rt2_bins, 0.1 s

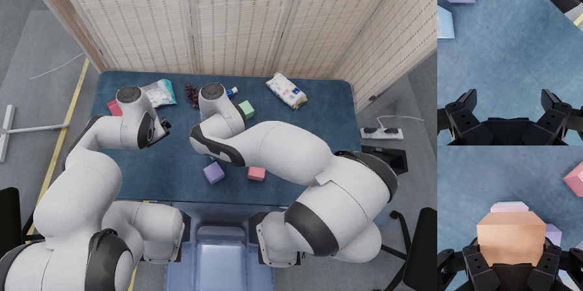R 356 37 203, 0 0 -100, -80 -60 0, 66. L 329 271 221, 0 0 -100, -61 79 0, 85. Camera -39 12 1123, 36 0 -93, 3 -100 0

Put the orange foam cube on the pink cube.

0 128 128 126 128 129 129 177 128 128 128 128 128 128 0
